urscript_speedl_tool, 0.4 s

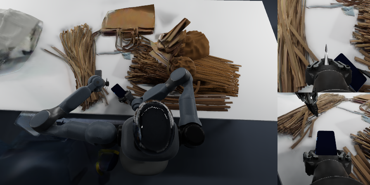R -167 1174 387, -50 71 50, 71 1 70, 82. L -295 1100 452, -2 94 34, 100 1 3, 14. Camera 1215, -2 95 33, 100 2 0

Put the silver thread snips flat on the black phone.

speedl(in_tool([0.003, -0.023, 0.038, 0.00, 0.00, 0.00]), a=5) # right
rq_move(153) # right
speedl(in_tool([0.010, -0.008, 0.000, -0.08, 0.01, 0.20]), a=5) # left
rq_move(255) # left
